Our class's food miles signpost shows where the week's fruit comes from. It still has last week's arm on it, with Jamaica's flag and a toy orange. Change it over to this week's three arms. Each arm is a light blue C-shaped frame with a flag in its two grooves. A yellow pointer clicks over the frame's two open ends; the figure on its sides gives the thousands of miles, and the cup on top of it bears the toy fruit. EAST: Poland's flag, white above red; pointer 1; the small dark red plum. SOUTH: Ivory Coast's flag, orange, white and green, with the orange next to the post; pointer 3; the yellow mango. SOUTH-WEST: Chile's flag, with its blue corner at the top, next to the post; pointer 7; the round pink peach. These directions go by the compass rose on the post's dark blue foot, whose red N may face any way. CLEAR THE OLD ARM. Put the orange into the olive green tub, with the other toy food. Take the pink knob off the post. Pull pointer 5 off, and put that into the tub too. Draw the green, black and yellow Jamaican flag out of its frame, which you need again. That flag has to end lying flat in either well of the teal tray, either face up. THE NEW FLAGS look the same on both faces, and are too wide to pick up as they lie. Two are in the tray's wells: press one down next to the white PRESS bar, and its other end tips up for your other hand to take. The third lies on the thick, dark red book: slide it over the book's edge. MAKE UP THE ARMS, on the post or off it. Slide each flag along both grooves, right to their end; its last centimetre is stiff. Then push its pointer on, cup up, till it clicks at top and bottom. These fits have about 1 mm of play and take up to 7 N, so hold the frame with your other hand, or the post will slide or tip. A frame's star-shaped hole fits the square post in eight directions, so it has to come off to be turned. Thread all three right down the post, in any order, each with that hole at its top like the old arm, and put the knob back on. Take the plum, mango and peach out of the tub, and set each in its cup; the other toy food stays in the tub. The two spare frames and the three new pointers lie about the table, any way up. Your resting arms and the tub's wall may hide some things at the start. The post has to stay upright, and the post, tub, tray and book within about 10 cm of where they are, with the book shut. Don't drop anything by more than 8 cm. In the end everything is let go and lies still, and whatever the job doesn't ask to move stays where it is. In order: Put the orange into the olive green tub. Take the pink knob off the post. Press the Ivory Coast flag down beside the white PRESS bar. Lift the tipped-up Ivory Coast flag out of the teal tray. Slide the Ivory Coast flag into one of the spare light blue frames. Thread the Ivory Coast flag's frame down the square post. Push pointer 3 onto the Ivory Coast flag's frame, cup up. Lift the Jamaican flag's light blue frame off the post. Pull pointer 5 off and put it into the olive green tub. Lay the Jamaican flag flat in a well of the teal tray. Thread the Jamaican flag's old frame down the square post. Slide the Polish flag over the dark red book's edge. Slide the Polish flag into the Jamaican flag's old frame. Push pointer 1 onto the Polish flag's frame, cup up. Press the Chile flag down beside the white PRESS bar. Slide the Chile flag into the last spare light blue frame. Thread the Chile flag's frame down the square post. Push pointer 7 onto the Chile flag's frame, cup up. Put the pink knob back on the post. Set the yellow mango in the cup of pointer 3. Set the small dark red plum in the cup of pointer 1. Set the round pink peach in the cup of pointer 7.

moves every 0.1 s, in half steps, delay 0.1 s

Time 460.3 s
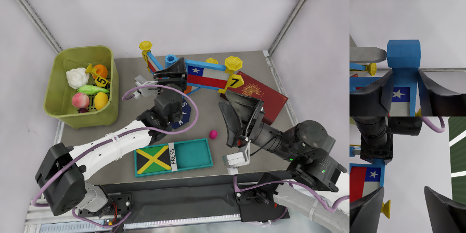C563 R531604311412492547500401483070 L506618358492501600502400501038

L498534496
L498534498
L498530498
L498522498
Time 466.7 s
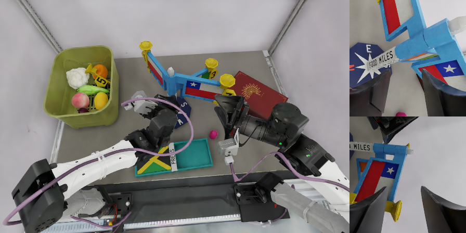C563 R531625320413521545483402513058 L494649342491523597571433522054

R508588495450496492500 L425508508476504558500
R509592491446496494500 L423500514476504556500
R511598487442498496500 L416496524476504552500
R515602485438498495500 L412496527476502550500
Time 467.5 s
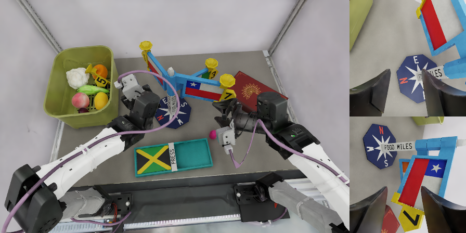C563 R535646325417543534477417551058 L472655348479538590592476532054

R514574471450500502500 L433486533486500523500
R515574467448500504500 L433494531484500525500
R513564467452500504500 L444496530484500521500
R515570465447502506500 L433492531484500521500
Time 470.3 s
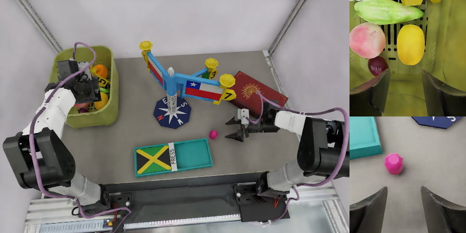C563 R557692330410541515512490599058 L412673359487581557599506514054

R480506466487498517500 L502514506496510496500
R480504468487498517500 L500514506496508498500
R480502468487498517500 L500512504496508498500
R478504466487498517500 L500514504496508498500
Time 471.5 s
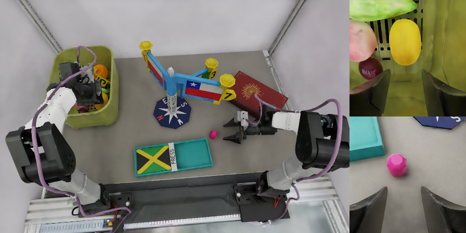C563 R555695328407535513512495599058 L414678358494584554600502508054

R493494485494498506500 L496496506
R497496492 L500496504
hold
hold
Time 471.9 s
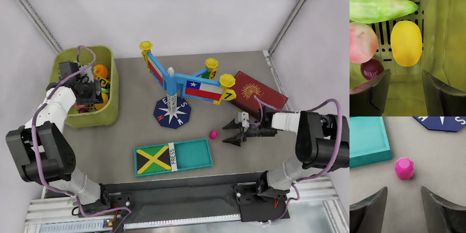C563 R555694326406533512512499599058 L413678359494584554600502507054

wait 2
R500502504
R500502504
R500502504
R502502504
R502502504
R502502504
R492504505
R484506505
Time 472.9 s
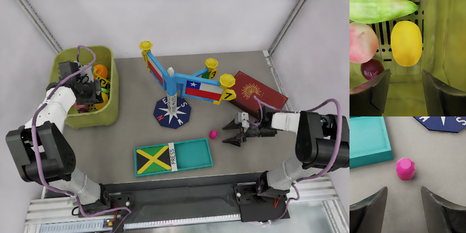C563 R554694326406533511511498599058 L413678359494584554600502507054

R476508504
R474508502
R473506508
R475504512502506498500
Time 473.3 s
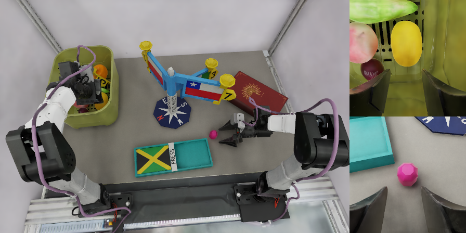C563 R550696325406532509510500600058 L413678359494584554600502507054

R477502514504506498500
R487500515504506498500
R491500517504506496500
R493502517504506496500
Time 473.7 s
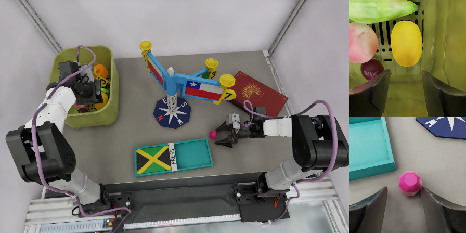C563 R546697325406531510510500599058 L413678359494584554600502507054

R489506511502504496500
R487508509502504496500
R489508511502504494500
R495508510502506494500
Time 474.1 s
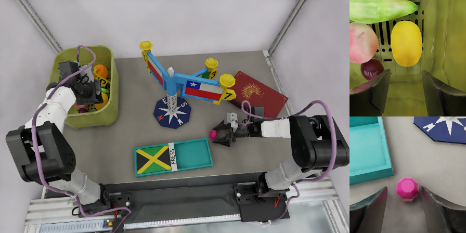C563 R543697326405530509510500600058 L413678359494584554600502507054

R501508510502506494500
R506508506500506494500
R506508506500504494500
R506508504500504494500
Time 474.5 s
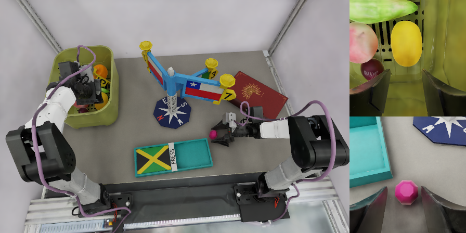C563 R543697326405530510510499599058 L413678359494584554600502507054

R506508504500504494500
R506508504500504496500
R504506502
hold
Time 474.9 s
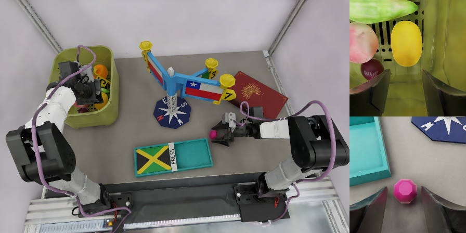C563 R543698327406532511512499599058 L413678359494584554600502507054

hold
hold
hold
R500500498500500500460
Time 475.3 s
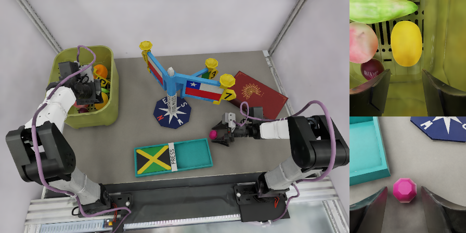C563 R543698327406533512512499599058 L413678359494584554600502507054

R500500500500500500460
R500500500500500500460
R500498500500500500467
R500498500500500500467
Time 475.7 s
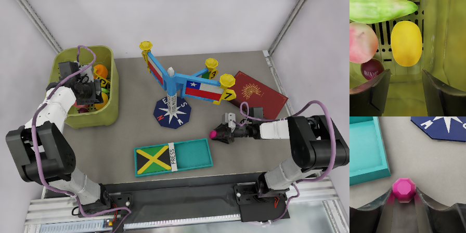C563 R543698327406533512512499599034 L413678359494584554600502507054

R500498500500500500467
R501488492494500500490
R501480484488500499490
R503456488490500501490
R504436500498502504490
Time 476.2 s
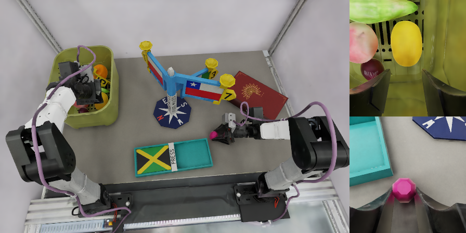C563 R544697325406533511512502599034 L413678359494584554600502507054

R526420524504514504490
R547414540508524505490
R566422549506532502490
R568432551504534500490
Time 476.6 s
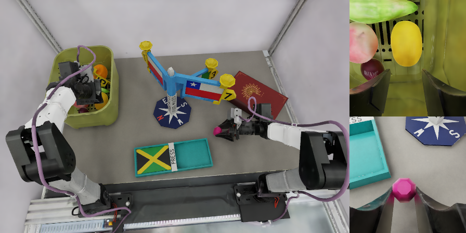C563 R548687329408533519520498598034 L413678359494584554600502507054

R564442549502532498490
R543460535500522498490
R552448552502528494490
R565434569503534488490
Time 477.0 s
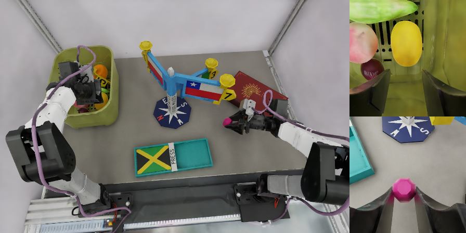C563 R557680335412533534535496594034 L413678359494584554600502507054

R577408590507542483490
R579392600512544479490
R563386595514542479490
R553386590511542481490
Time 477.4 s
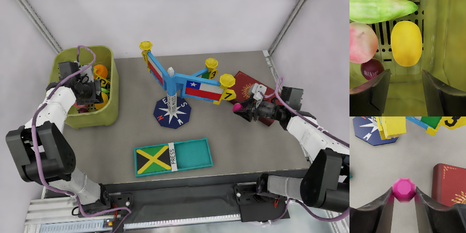C563 R566668347422537551550487586034 L413678359494584554600502507054

R538378585513540483490
R526368584517538483490
R502362576521534486490
R493360570521534490490
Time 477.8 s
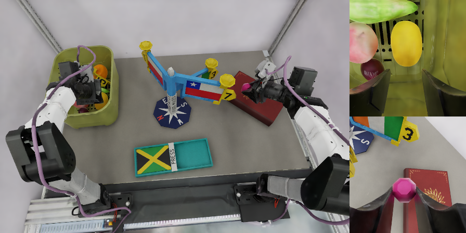C563 R570648362437538568563474573034 L413678359494584554600502507054

R481360563520536496490
R475360560518538499490
R462368557516538505490
R452378557511540511490
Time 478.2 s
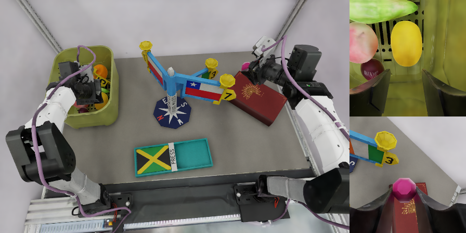C563 R565630369445532577570467563034 L413678359494584554600502507054

R444410548503536514490
R441434540499532518490
R441446534497530518490
R464460525499524514490
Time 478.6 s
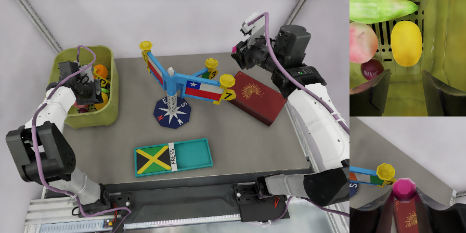C563 R551617375453529583579471555034 L413678359494584554600502507054

R456460519499520514490
R449462510499518514490
R427458509499514516490
R439462505501512514490
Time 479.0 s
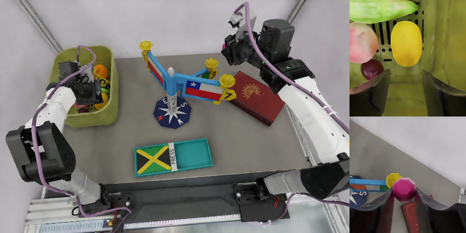C563 R543616376456530584582477552034 L413678359494584554600502507054

R446466502499512514490
R446466496499514516490
R429460491499510518490
R442464492501508514490
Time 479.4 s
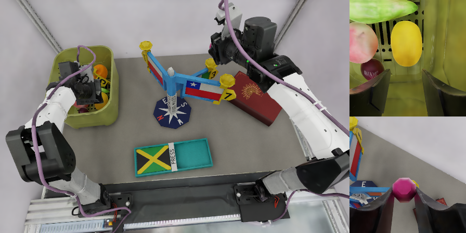C563 R530614373454531583584485552034 L413678359494584554600502507054

R445466490499508514490
R447470486499510514490
R429466479499510516490
R445470484501508512490
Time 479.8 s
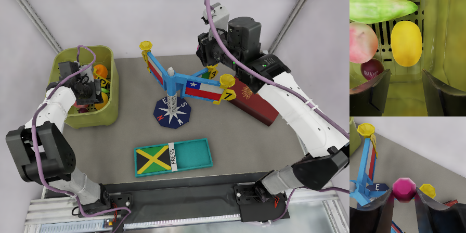C563 R521613370453532582585490552034 L413678359494584554600502507054

R447472486501508512490
R447476486501508512490
R433474479501508512490
R441474482503504512490
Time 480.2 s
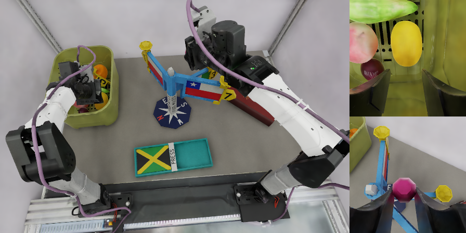C563 R509614365451534580584495553034 L413678359494584554600502507054

R449476486503504510490
R462480493503506508490
R460478495505506508490
R457480491505504508490
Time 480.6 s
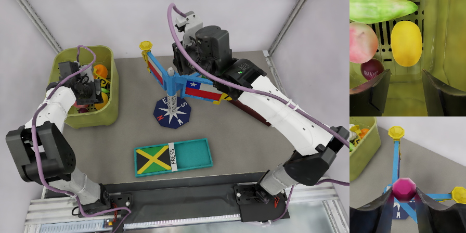C563 R502615362450535579584498554034 L413678359494584554600502507054

R466478495505504508490
R478476502507506509490
R486476505507506509490
R488476505509506509490
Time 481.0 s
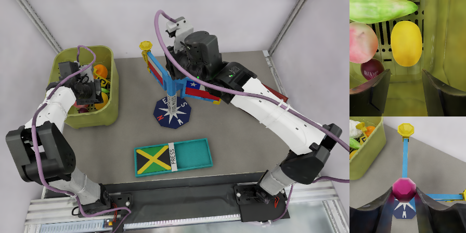C563 R497617359448536578583499556034 L413678359494584554600502507054

R489482507508506507490
R491488507508504507490
R493490510508504507490
R495492510508506505490
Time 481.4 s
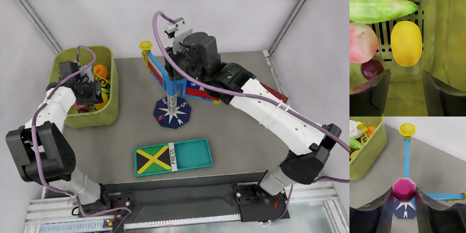C563 R497618359449537577583499556034 L413678359494584554600502507054

R495488510508504507490
R495482510510504507490
R495482510510504507490
R497482508508504507490
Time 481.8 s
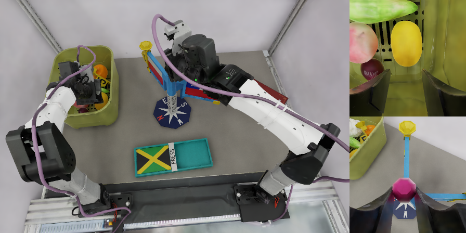C563 R496619359449537578583499555034 L413678359494584554600502507054

R499480508508504505490
R500478506508504505490
R500480506508504505490
R500480506508504505490
R498480506508504505490
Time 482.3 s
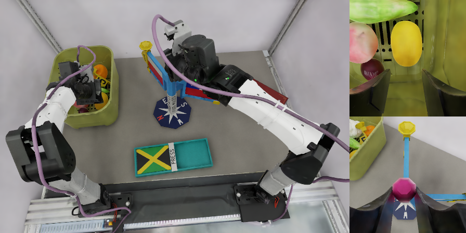C563 R496619360449535579584499555034 L413678359494584554600502507054

R498484504506502504490
R500488502
R500494500
R502496498
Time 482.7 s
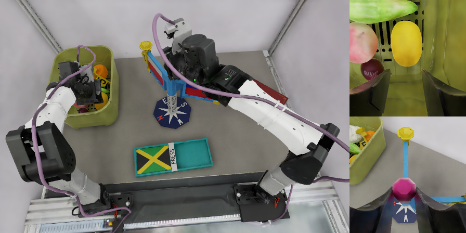C563 R496617360449533580584499554034 L413678359494584554600502507054

hold
hold
hold
hold
hold
R502498498
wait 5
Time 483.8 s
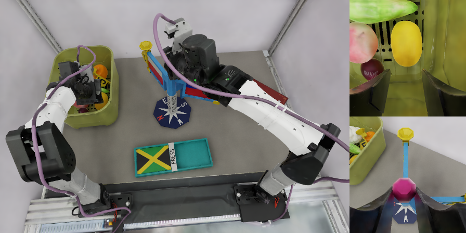C563 R496617360449532580584499554034 L413678359494584554600502507054

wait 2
R502502502
R502502504
R504502506498500498490
R505504508
R505504508
R504502506
R504502506
R504502506
R502502506
R502500506
R500500506
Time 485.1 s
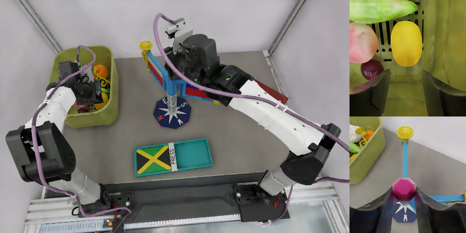C563 R497617360450533580584499553034 L413678359494584554600502507054

R498502504
R498506504
R496506504
R496508504
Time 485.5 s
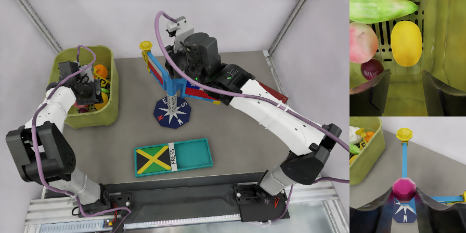C563 R497616360450533580584500553034 L413678359494584554600502507054

R498508502
R500506500
hold
hold
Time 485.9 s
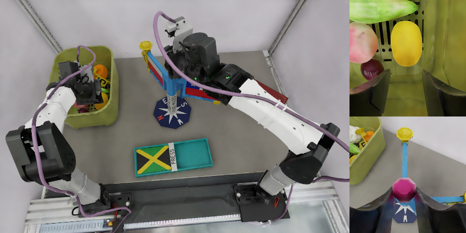C563 R496617361450533580584499554034 L413678359494584554600502507054

R500510500
R500516500
R500524500
R500526500
R498520500
R498510500
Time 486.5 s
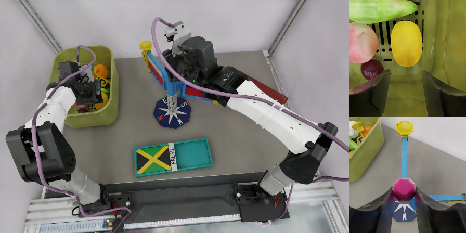C563 R496622361450536579584498554034 L413678359494584554600502507054

R500506500504498504490
R500506500504500504490
R502498500506500506490
R502496500506500506490
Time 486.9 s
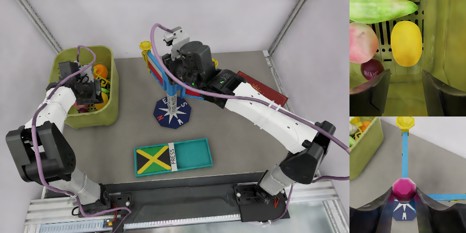C563 R496625361450537578584498554034 L413678359494584554600502507054

R502500500506500506490
R500500500504500504490
hold
hold
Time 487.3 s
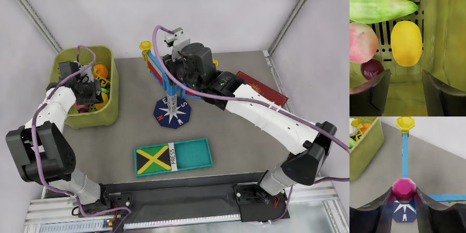C563 R496625361450535579584498554034 L413678359494584554600502507054

hold
hold
R502500500502500502525 L498500500500500500528
R500500500502500502525 L500500500500500500528
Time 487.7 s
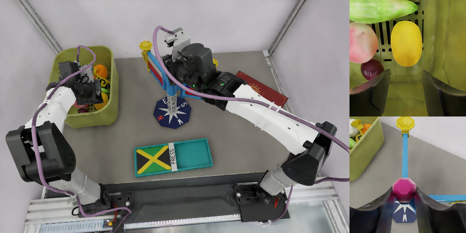C563 R496625361450534579584499554034 L413678359494584554600502507061

R500500500502500502524 L500500500500500500520
R502496500
R502492498
R502492498
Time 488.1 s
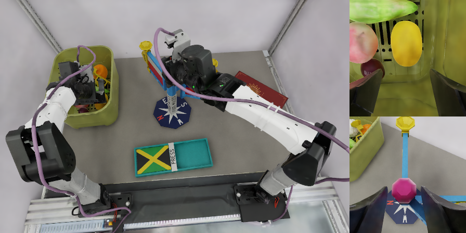C563 R496626361449534579584499554058 L413678359494584554600502507081

R502494498
R514486477500500500500
R523478458498500498500
R532472444 L500504502
R535472440 L500506504
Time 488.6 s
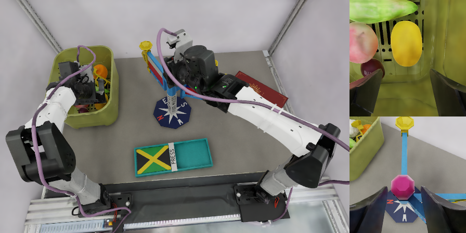C563 R498624359449533579584499554058 L413678359494584554600502507081

R522490450494500496500 L501514508
R513510467492500493500 L503520512
R505526482491502491500 L503532518
R501532490491502491500 L500542522
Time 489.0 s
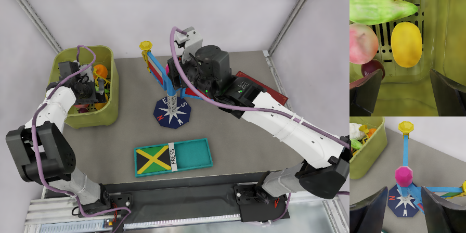C563 R502618353447530579583500555058 L413678360494583555600503507081

R501528490492502493500 L500554526
R499524492492502493500 L500558530
R499524492492502493500 L500542524
R498518494494502496500 L500538524
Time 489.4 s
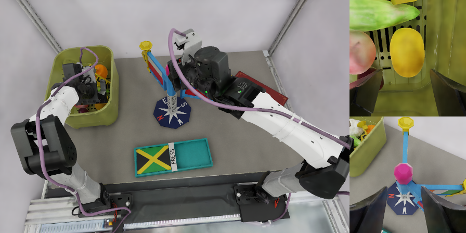C563 R502619352448533579583499555058 L412684363494584554600502507081

R498512496 L502532524
R498508500 L502532526
R498506502 L502530520
R498504502 L504524520
